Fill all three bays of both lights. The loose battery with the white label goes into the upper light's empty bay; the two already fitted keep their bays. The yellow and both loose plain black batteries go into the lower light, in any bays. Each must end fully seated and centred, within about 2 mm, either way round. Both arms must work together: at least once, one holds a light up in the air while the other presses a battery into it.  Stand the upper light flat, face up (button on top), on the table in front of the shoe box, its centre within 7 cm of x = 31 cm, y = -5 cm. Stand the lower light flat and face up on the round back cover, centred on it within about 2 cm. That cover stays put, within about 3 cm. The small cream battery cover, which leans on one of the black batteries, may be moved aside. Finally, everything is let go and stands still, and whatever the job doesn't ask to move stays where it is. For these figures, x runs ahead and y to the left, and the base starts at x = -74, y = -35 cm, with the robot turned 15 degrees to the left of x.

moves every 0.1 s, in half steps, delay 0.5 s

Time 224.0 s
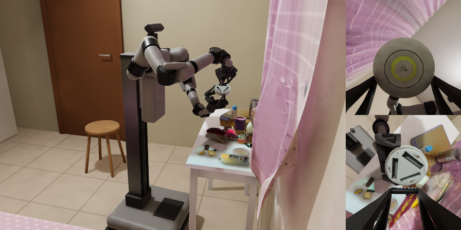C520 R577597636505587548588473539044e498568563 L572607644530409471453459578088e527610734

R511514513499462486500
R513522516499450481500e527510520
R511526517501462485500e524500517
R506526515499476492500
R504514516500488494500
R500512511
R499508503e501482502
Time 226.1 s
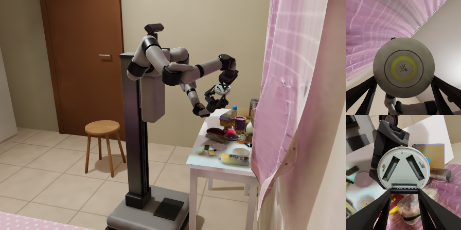C520 R580603641501586550564461566044e504569567 L572607644530409471453459578088e527610734

hold
hold
hold
hold
R501498504
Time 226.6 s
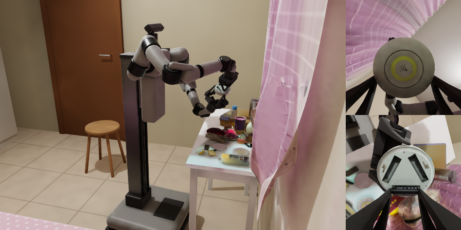C520 R580605641501587550564461566044e504568567 L572607644530409471453459578088e527610734

R502498506
R501502504
R500504504
R500504504500500500514e501490502
R500502504500500500506e501488502
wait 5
R500492496
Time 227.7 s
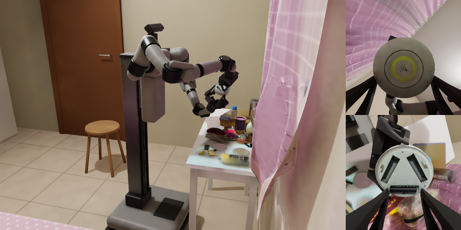C520 R581605641502587550564461566050e504566567 L572607644530409471453459578088e527610734

R501482491
R499478487
R501474485
R499484486496500500486
R499492492497498499486
R497502499498498501475
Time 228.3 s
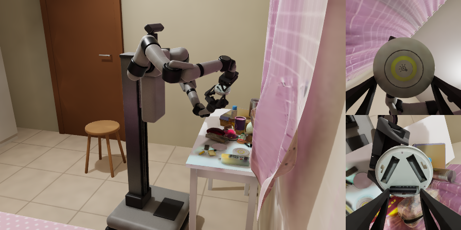C520 R580605642501586551564461566050e504566567 L572607644530409471453459578088e527610734

R496508501498500501483e499484503
R500512504498500501492e501484502
R500510506
R504506505
R502508506
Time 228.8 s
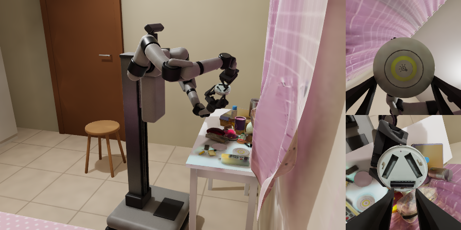C520 R580601640501586551563460566031e503564567 L572607644530409471453459578088e527610734

R501512508
R501510508
R500510506
R500510506
R500510506
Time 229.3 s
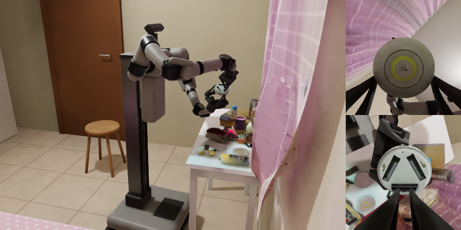C520 R580604641501586550564461566017e503563567 L572607644530409471453459578088e527610734

R500510506
R500508504
R500506504
hold
hold
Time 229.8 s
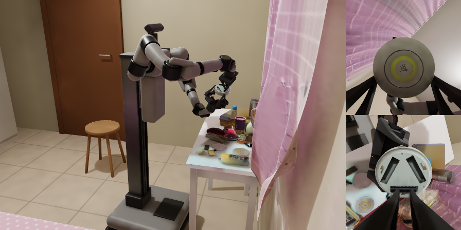C520 R580605642501587550563460567017e504564568 L572607644530409471453459578088e527610734

R500494496
R501484491
R496470474497502499512
R490460463496500500512
R469476437489500500514
R449500423487500501509
R432526406484500502513
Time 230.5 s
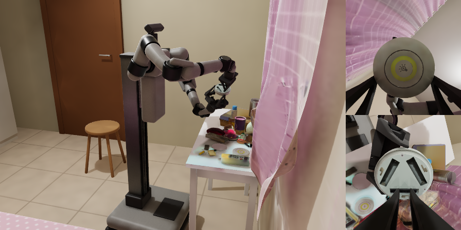C520 R580606643501586550563460567017e503563567 L572607644530409471453459578088e527610734

R424538398480502503509
R422542397479502502512
R424544397481502501509
R434558412481502501510
R441572426479502502506
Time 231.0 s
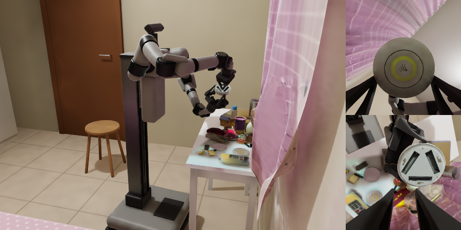C520 R574602630502589545563464569037e495558563 L572607644530409471453459578088e527610734

R453594452479502502505
R466610468481502501500
R471620475482504503500
R472620477482504503500
R476618482481502501500
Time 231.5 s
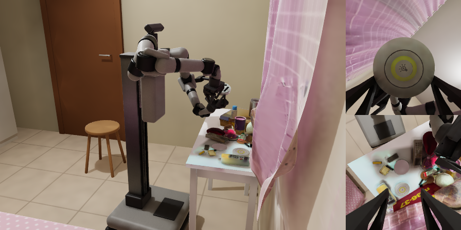C520 R554617606501596526564479574055e476554556 L572607644530409471453459578088e527610734

R477618485483502500500
R480608488487502501500
R485598489490502502500
R495580498e510558505
R498568505e509554507
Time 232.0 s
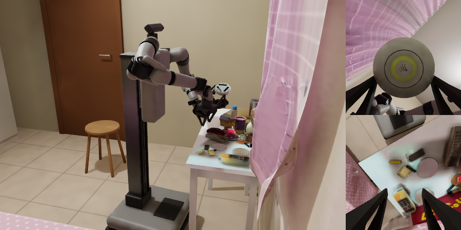C520 R547644598500600510566493575056e473561555 L572607644530409471453459578088e527610734

R500548504
R501532502
R503512503
hold
R502498499
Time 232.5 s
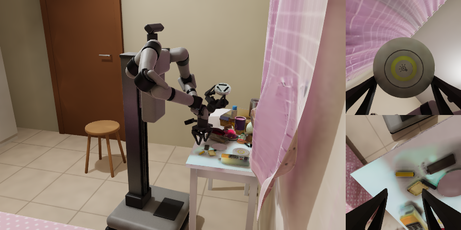C520 R543672595500600500567500574056e476574556 L572607644530409471453459578088e527610734

R502496499
R504496499
R504498499
R502498499
hold
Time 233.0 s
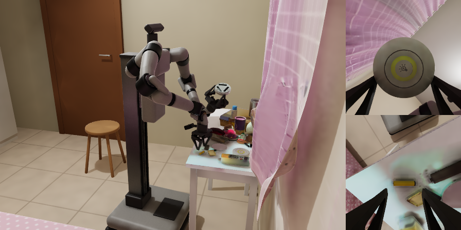C520 R543676596499600500567500574056e477578557 L572607644530409471453459578088e527610734

hold
R500510500
R499522498
R497526499
R498524501
R501518502
R501516502
R501510502
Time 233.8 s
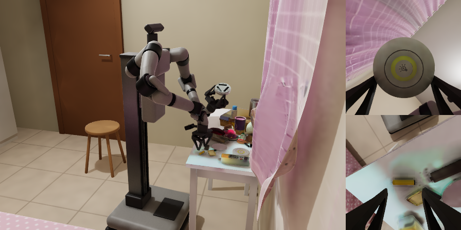C520 R544677595500600500567500574056e477579557 L572607644530409471453459578088e527610734

R501506502
hold
hold
hold
hold
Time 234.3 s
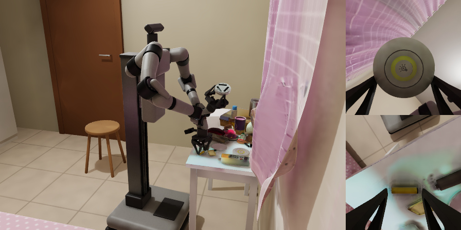C520 R543682595500600500567500574056e478582558 L572607644530409471453459578088e527610734

R500500500498500501481
R500500500500500500481
R498498501501500502490
R497498499499500503495
R499498498498500501495
R499500498500500500495
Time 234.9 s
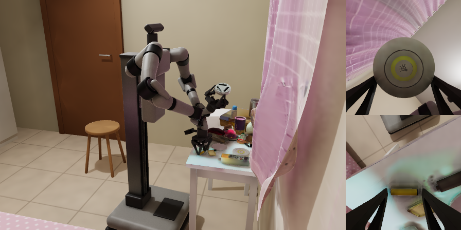C520 R544683595500600500567500574052e478583558 L572607644530409471453459578088e527610734

R498486501500500500505
R500476500
R501444504502496499500
R503418501504492499500
R508390503507480497500
R513378506511472496500
R520368507512470493500
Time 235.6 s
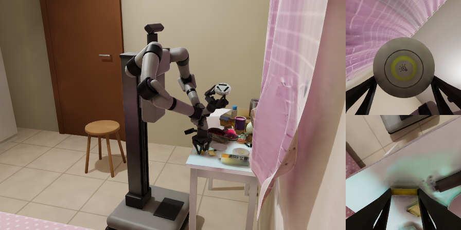C520 R544682596500600501567500575044e478582558 L572607644530409471453459578087e527610734

R517366511513468490500
R513368516516466492500
R515368516516468492500
R517368517516468492500
R517370515516468492500
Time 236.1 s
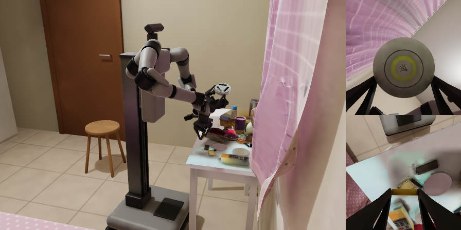C520 R545659599501600509554492584044e476570556 L572607644530409471453459578087e527610734

R524382529516466492500
R531392548515464490500
R546416574516460485500
R557430592516460481500
R561442607519458482500
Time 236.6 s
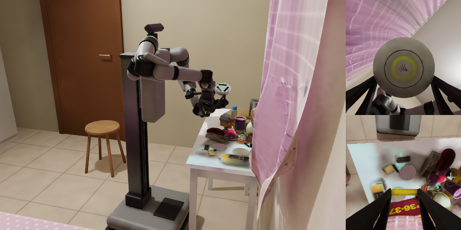C520 R548626604502597524526476594044e477556556 L572607644530409471453459578087e527610734

R559448612521458481500e602538546
R552460602517464483500e590538549
R541480589512470487500
R522516558506484493500
R510530541504492499500
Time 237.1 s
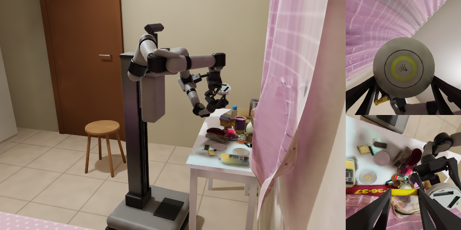C520 R559604618503592539491462592044e490555561 L572607644530409471453459578087e527610734

R503530520
R501522515
R500510506
R501504502
hold
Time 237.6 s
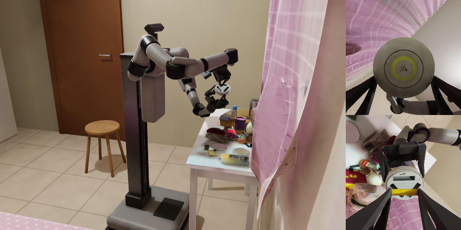C520 R570598639502586550465453581044e508563571 L572607644530409471453459578087e527610734

hold
R501502504494500496500
R502504506492500495500
R501506508494498496500
R499512509
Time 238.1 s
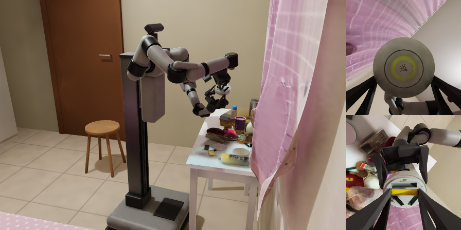C520 R570602641501586551465453581044e510567572 L572607644530409471453459578087e527610734

R498510507
R498508505
R501504502
hold
hold
hold
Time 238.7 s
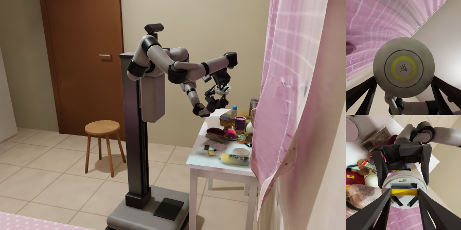C520 R570603643503588548463457582044e510568572 L572607644530409471453459578087e527610734

hold
R497506499
R496508500
R496508501
R498506501
R500502500500502500514
R500500500500502500506
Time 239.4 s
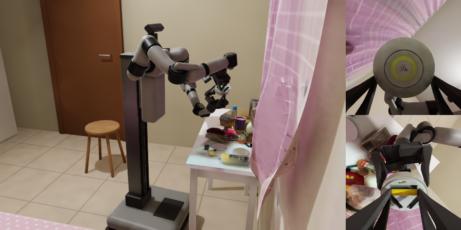C520 R570604643503588547463457582044e510569572 L572607644530409471453459578087e527610734

hold
hold
hold
hold
hold
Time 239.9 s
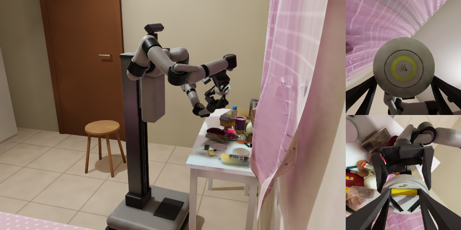C520 R570606643503588547463457583049e510570572 L572607644530409471453459578087e527610734

R499490496
R499480492
R499476485
R501472485
R500482489500500500486
R500490494501500502486
R500498500503500501475e500486500
R501502502503500501483
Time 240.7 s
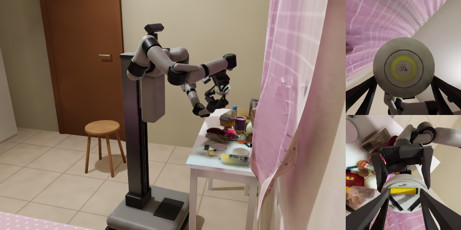C520 R570604643504588547464457583050e510569572 L572607644530409471453459578087e527610734

R503508501497500499492
R501510504
R502512506
R500512506
R500510506
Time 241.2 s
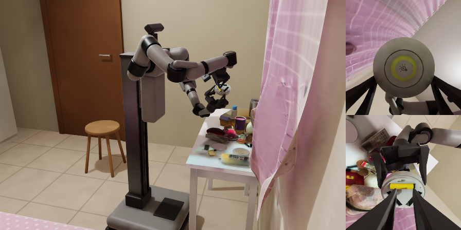C520 R569602642503587548463456582021e509566571 L572607644530409471453459578087e527610734

R500510506
R502510506
R501508504
R501504502
R501504504
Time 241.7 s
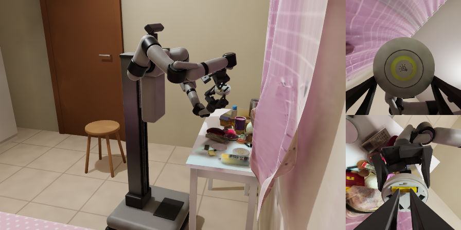C520 R570605643503588548464457583017e509568571 L572607644530409471453459578087e527610734

R501504504e501490502
R501504504e501490502
L498496501
L497494499
L497494499
L497496499
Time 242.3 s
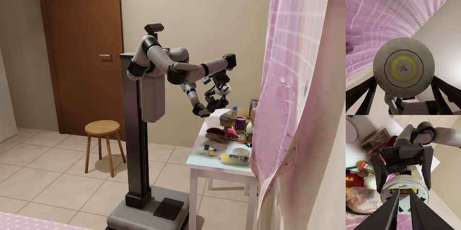C520 R570606643503588548464457583017e509569572 L572608644530409470453459578087e527610734

L497496499
L497496499
L497496499
L500496500
L500496500
L497496499
hold
R501504502 L497496499
R501506502 L500496500
R501508504 L500496500
R500510504 L499496498
R500510504
R501508504 L497496499
R501508504 L499494498
R501508504 L499494498
R500508504 L499494498
R500506504 L499494498
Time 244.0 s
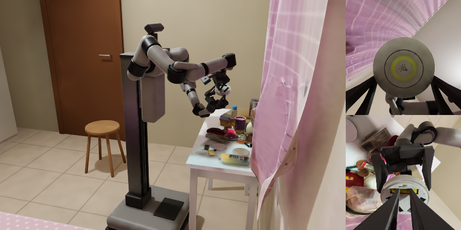C520 R570606644504588547463457583017e509568572 L572608645531410470453458578087e527610734

R501508504 L499494498
R501508504 L499494498
R501508504 L499494498
R500508504 L499494498
R500506504 L499494498
R501508504 L499494498
R501508504 L499494498
R501498497501500502507 L499494498
R499486492501500502507 L499494498
R498474488501500502525 L499494498
R497468486501500502522
R498468490502500499524 L503506503
R499476487500500500514 L503510503
R499486492500500500507 L503510503
R500488496 L501506504
R499492498 L501504504
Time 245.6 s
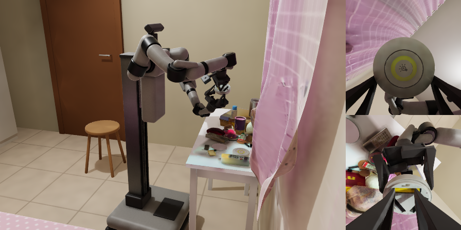C520 R570604642503588547464457583037e509566571 L571606644529409471453460579087e527610734

R499494498
R499494498
R499494498
R499494498
R500496500
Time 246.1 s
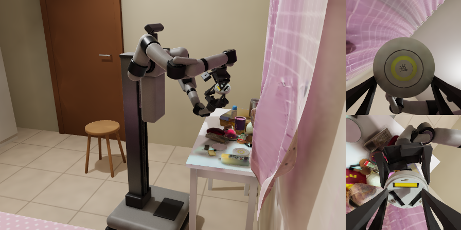C520 R570601641504588547464458583055e509563571 L571606644529409471453460579087e527610734

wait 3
R495504487498510505500
R491512471495520510500
R486530437489542517500
R481540413483558524500
R476550389478568528500
R477548385478570528500
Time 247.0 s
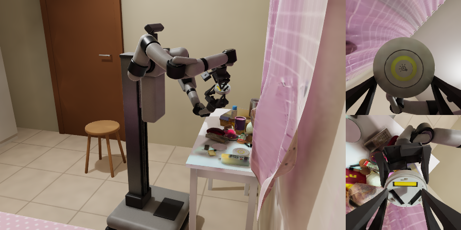C520 R570601641503588547465457583055e507562570 L572606644529409471453460579087e527610734

R476558400480570525500
R478570414479570523500
R481592441479566519500
R488608458480566514500
R490618469481564512500
